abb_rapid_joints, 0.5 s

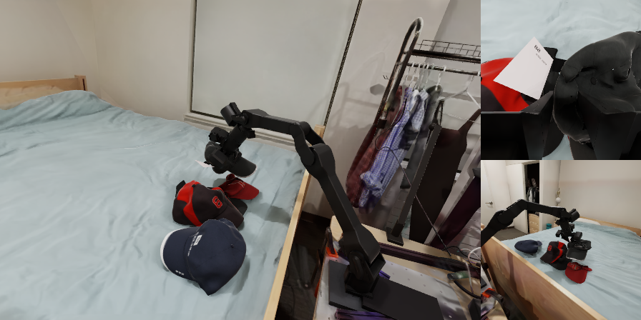R joints -29 135 129 -50 -5 -28, 522 -268 189, 52 -18 -83, -4 -98 19, 27. Camera 212 536 592, 24 -88 -42, -94 -31 11
MoveAbsJ [-28.7,135.0,128.7,-50.5,-5.2,-27.9], vmax, fine, tool0;
g_MoveTo 26.7;

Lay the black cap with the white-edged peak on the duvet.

MoveAbsJ [-23.4,118.6,128.2,-49.7,-13.7,-52.0], vmax, fine, tool0;
g_MoveTo 0.0;
